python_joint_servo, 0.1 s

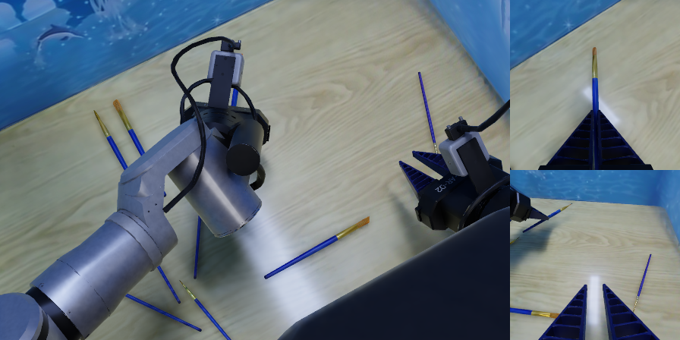R joints 43 -31 3 -138 -19 29 -84, 267 -279 111, 81 12 -57, 14 -99 -1, 23. L joints -65 15 -74 -67 29 45 41, 476 -110 45, 53 -38 -76, -59 -81 -1, 7. Camera 149 30 874, 26 -14 -95, -48 -88 0
right.servo_j([0.750, -0.548, 0.057, -2.414, -0.334, 0.498, -1.462])
right.gripper.move(0.023)
left.servo_j([-1.138, 0.264, -1.289, -1.178, 0.499, 0.790, 0.712])
left.gripper.move(0.007)

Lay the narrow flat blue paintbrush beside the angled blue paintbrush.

right.gripper.move(0.022)
left.servo_j([-1.137, 0.265, -1.289, -1.183, 0.500, 0.790, 0.710])
left.gripper.move(0.000)
